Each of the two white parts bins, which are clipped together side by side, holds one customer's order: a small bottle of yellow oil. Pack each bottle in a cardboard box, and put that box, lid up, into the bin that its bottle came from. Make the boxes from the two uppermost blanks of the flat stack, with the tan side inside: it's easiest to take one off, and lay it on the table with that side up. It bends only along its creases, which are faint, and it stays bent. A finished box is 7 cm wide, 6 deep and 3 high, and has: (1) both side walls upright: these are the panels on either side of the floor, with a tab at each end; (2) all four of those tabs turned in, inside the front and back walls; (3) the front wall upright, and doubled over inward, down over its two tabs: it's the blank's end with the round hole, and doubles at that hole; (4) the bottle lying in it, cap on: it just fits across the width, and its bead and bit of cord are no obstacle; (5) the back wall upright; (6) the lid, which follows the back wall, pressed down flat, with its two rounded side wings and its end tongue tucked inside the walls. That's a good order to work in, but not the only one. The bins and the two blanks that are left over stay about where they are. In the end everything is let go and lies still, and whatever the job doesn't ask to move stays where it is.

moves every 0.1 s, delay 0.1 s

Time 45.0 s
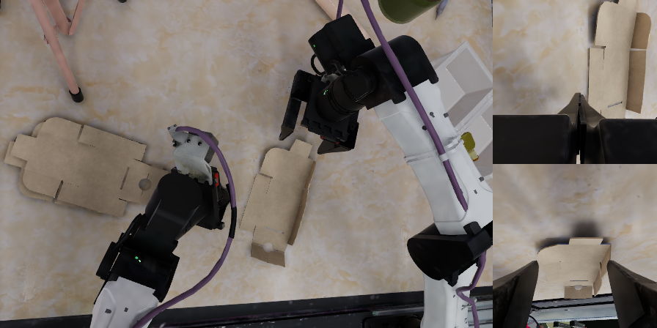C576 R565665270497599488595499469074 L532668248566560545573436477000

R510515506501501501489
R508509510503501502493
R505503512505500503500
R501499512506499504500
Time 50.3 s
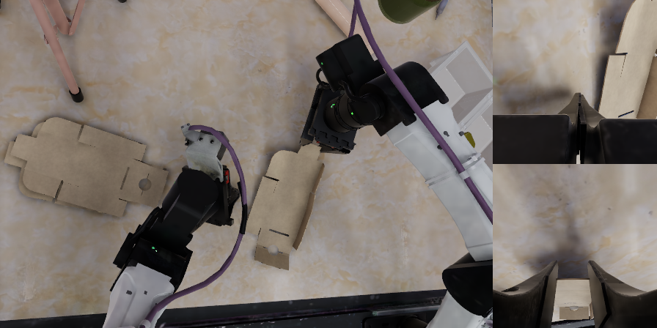C576 R571667270505600503595496468034 L536672249565563544575437479000

R491476499509499501490 L510493508503500498500
R492478499508500502490 L509493507502500498500
R492480499507500503490 L506495505
R493484499505500503490 L502497503
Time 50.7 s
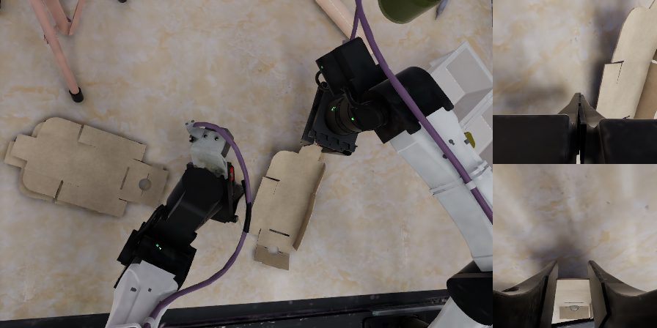C576 R570664270506600507595496468034 L538671250566561545574436478000

R494487499504500503490
R493487499504499503490
R493487499504499503490
R493488499504499503490
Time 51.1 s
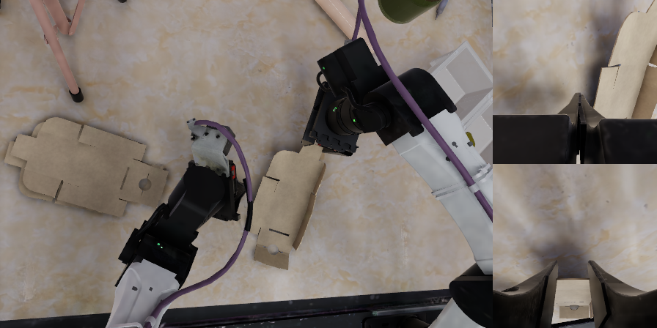C576 R570663270506599508595497468034 L539670251566560545573436477000

R494490500503500502490
R497496500
hold
R500503501
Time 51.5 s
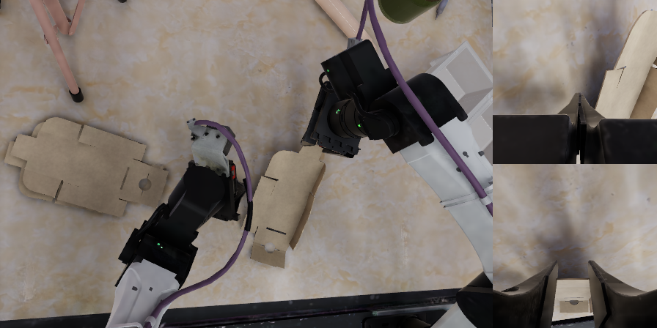C576 R568660270504599512595500468034 L539670251566560545573436477000

R500503500
R500503500
R501503500
R501503500
R500503500
R500503500
R500503500
R500503500
R500503500
R500502500
R500502500
R500502500
R500502500
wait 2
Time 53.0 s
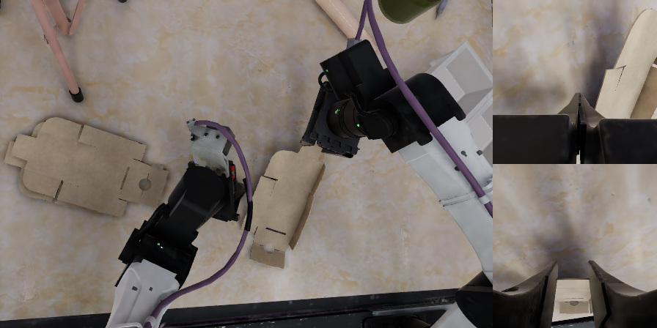C576 R568660270504599511595500468034 L539671251566560545574436478000

hold
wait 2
L505500497
L509500493
L515499490
